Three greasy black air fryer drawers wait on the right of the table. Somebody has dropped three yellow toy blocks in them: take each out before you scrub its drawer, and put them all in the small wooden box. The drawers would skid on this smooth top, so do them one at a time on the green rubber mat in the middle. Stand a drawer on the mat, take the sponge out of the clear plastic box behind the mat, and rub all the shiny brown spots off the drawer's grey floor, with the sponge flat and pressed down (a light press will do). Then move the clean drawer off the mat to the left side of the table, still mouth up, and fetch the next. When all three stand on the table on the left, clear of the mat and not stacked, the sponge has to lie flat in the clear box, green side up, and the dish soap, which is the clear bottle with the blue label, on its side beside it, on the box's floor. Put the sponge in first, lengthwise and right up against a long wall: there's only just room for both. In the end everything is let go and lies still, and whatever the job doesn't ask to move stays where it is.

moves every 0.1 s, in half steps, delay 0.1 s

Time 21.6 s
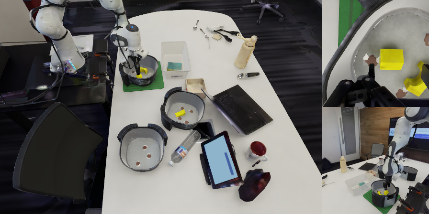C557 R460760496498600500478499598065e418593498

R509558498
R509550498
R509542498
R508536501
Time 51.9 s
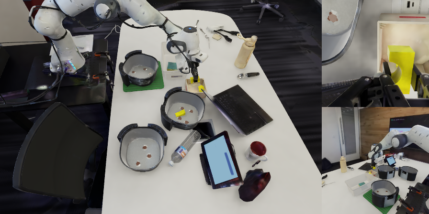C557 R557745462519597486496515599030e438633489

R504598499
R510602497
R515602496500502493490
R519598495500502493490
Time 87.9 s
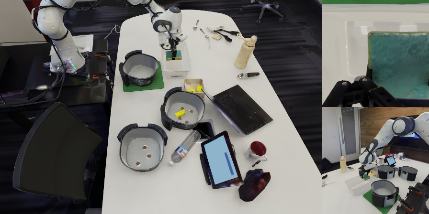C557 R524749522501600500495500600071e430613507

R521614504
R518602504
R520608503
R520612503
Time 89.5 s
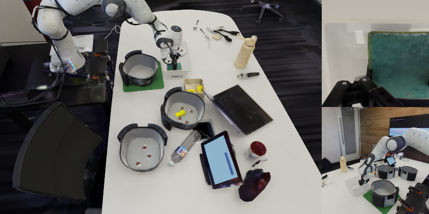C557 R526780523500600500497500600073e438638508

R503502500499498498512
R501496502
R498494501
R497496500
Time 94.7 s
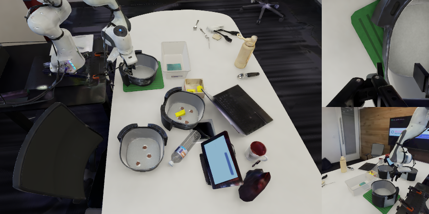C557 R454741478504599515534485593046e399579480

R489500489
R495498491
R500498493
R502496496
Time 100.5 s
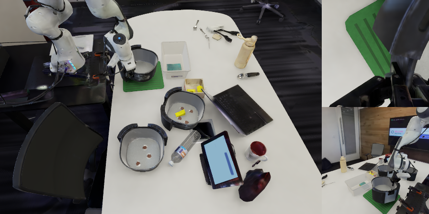C557 R453753481507599515537483591006e410588471

R502508499
R503508500
R503508500
R503508500
R503506500
R504506499
R506504498
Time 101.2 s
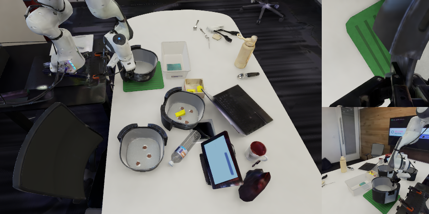C557 R452754481506599516537483591006e410589471

R507502500
R506502498
R506500498
hold
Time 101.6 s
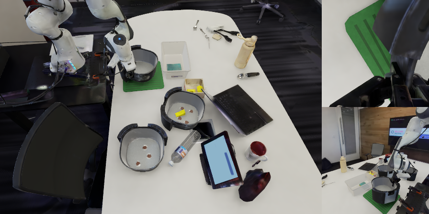C557 R453754481506599516537483591006e410589471

hold
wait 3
R496500524
R493500550
R490500581500498500494
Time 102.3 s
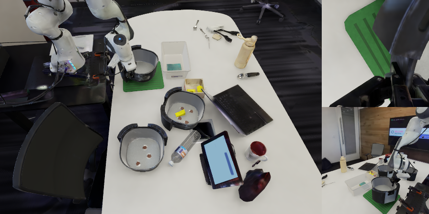C557 R454754481506599516537483591006e411589471

R485498602
R481496613498498501494
R483496586
R484494583
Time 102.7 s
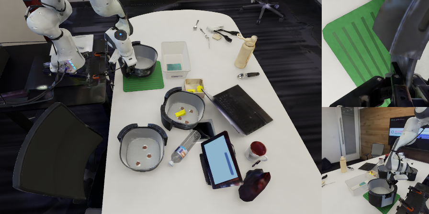C557 R453755494506598517534482592006e413590475

R485494582497502500494
R484494591
R485494575
R482494582498502501494
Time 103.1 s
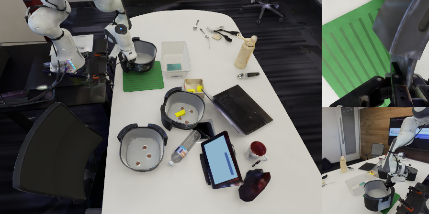C557 R452755506506599516532483593006e415591482

R485494585
R485494595500500500494
R491494577
R494494583
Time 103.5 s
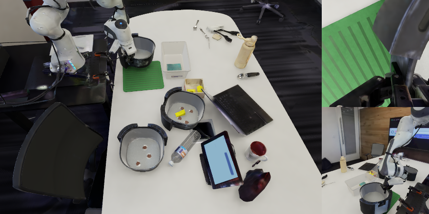C557 R449755517504599516531483594006e416591489

R496494586
R498496595499504498494
R500496581
R500496586
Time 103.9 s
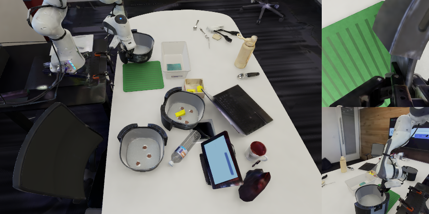C557 R448754529504599516529483594006e416591497

R500496586499502498494
R502498592
R503498576
R501498583500502500494
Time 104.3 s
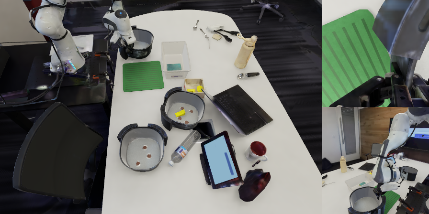C557 R447754541505599516528484595006e415592507

R502498587
R503498596
R504496580
R505496585502502499494
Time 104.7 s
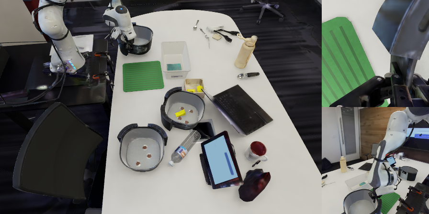C557 R446754553505599515526484595006e411592518

R506496586
R508496592
R509496577501504502494
R510496581
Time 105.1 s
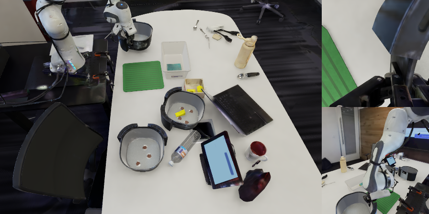C557 R446754565505599516525484595006e407593527

R510498585500502500494
R515498592500500500494
R513498576
R514498580
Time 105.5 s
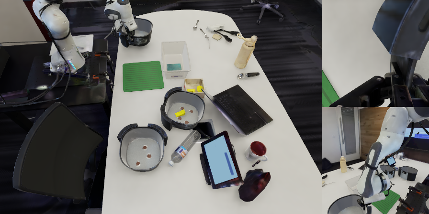C557 R446754579504599517524483596006e401595536

R518500582497500500494
R521500590
R520498575
R520500578
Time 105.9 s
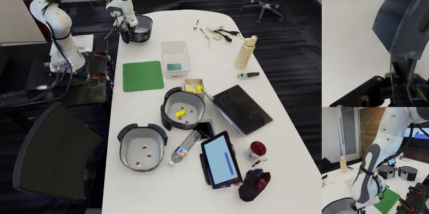C557 R446754589503599516523483596006e397597542

R522500581499500498494
R526500589
R526500573
R527500578
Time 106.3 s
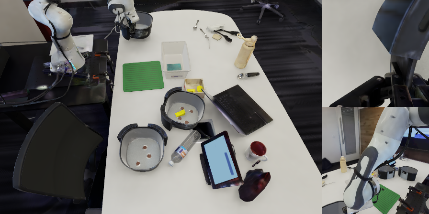C557 R447754601503599517522483596006e394600547

R525500582498500497494
R527500590
R525500574
R525502579
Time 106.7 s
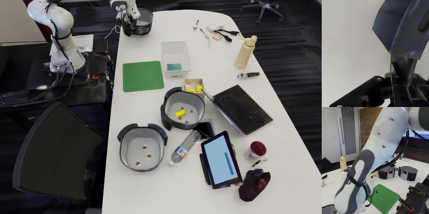C557 R448754612502599517520483596006e392604552

R528502582498500497494
R531502592
R530502575
R531502580
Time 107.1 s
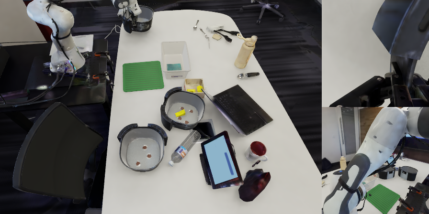C557 R449754624501598517519483597006e390609556

R529504584496500495494
R531504592
R530504578
R530516575496502495494
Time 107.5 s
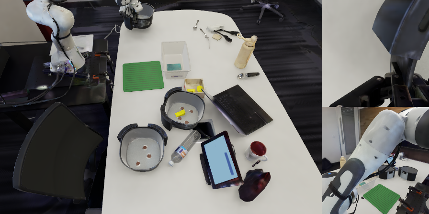C557 R450754635501598517517483597006e389615560

R529528566496502495494
R529534561496502495494
R528530546498502494494
R526534530497502492494
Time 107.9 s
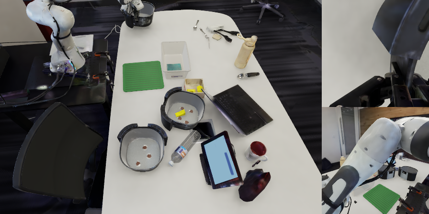C557 R451757645500598517517483597006e390622562

R523534520498504494494
R521532511496504495494
R520524510496504495494
R520518507496504495494
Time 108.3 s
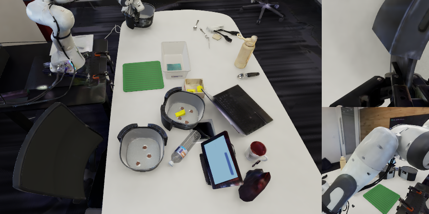C557 R452762647501599517516483597006e390629564

R520514507496504495494
R521514504496504495494
R520516503499504496494
R520518503499504496494
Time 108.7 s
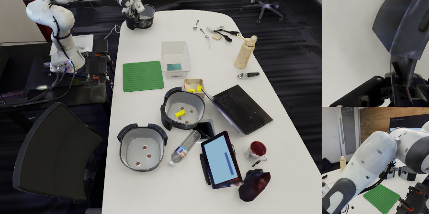C557 R452764648501599517516483597006e391631565

R520518503499504496494
R518514504499504496494
R519508505499504496494
R518506504499504496494
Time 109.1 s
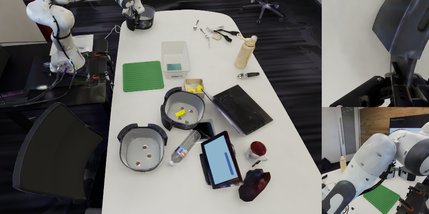C557 R452766648501599517516484597006e391632565

R517506502499504496494
R517506502499504496494
R516506501499504496494
R516506501499504496494
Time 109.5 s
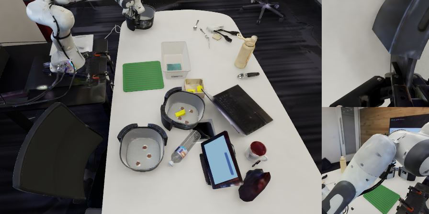C557 R453766648501599516516484597006e391633565

R511506501
R507504500
R506504498
R502504496
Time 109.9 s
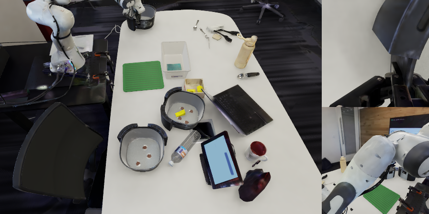C557 R454766648503599516517484597006e391634565

R502504496
R502504496
R501504494
R499504496
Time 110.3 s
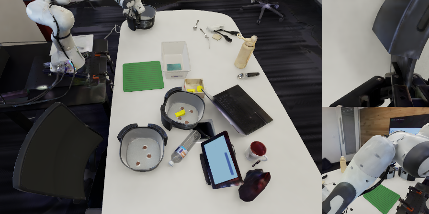C557 R454766648503599516517483597006e392634565

R498504497
R495504496
R495504496
R495504496
R495504496498500501530
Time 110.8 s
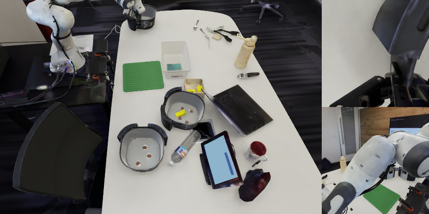C557 R455766648504599516518483597006e392634565

R495504496498500501530
R495504496498498501529
R491506495497498502519
R491506495497498502510
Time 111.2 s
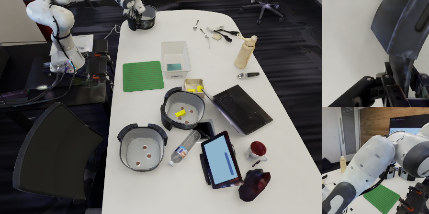C557 R455766649504598517518482597035e392634565

R492506493
R494506492
R495504494
R495502494
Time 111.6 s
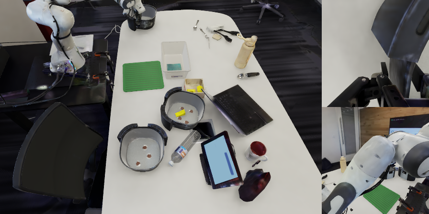C557 R455767649504599517517483597036e392634565

R498500497
hold
hold
hold
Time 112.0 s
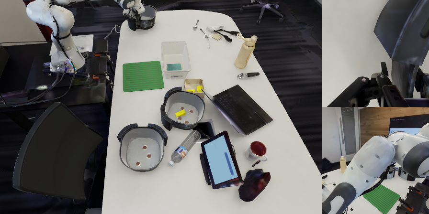C557 R454767648503599516517484597036e392634565

R502472496
R501446492
R499400486
R494364476
R491356469
R488362461
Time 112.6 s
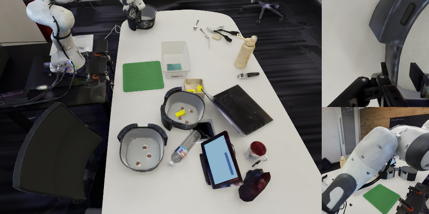C557 R456753649504599517517483597036e390625563

R493398435
R500434412497502500500
R504460401
R511478393
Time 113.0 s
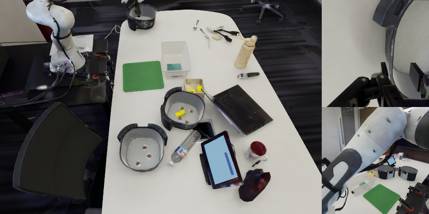C557 R456741642503599516518484597036e389613559

R516484397502500496500
R519484394
R513484419
R511482423505502496500
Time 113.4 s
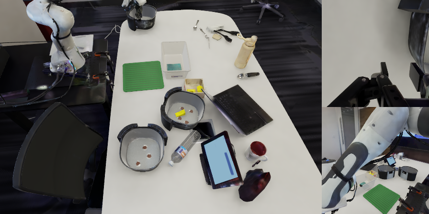C557 R460741627504599513518486597036e390606554

R510482424506502498500
R514484416506502498500
R510484431506500498500
R513484429508502497500
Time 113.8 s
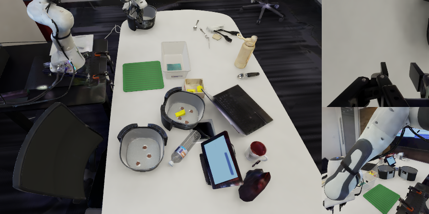C557 R463741615505599512518487597036e391602550

R514482426508502497500
R515484418508502497500
R511484433508502497500
R513482432508502497500
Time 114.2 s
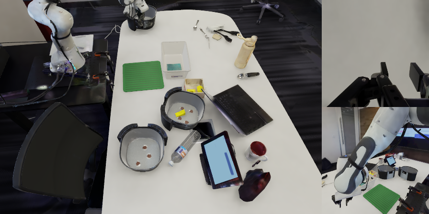C557 R466741603506599512519487597036e394598546

R515482428508502497500
R516482419508502497500
R516482435508502497500
R517482431506502495500
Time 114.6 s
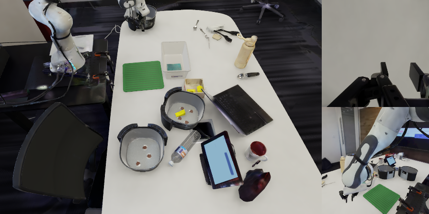C557 R469741590506599512519487597036e396595540

R518482428506502495500
R519484420506502495500
R516484435506502495500
R519482433506502495500
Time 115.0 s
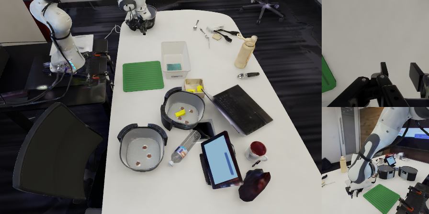C557 R471741580507599511519487597036e398593536

R521482429507502492500
R523482419507502492500
R520484434505502494500
R519482430505502494500
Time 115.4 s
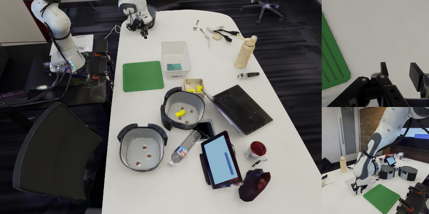C557 R474741569508599512519487597036e401591531

R522482427505502494500
R523482419505502494500
R521484433505502494500
R522482430504502492500
